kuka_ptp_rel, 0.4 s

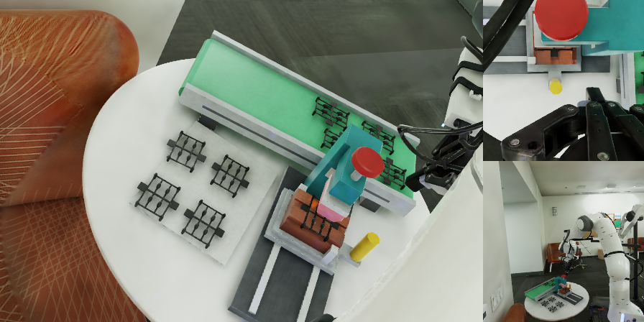R joints -25 18 -32 -123 33 136 49, 359 -445 178, 21 12 -97, 77 -63 9, 1. Camera 0 197 702, 52 -50 -69, -30 -86 40

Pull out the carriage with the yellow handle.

PTP_REL {A1 -2.00, A2 5.33, A3 2.92, A4 0.19, A5 5.53, A6 3.87, A7 -4.45}
GRIP(0.0)
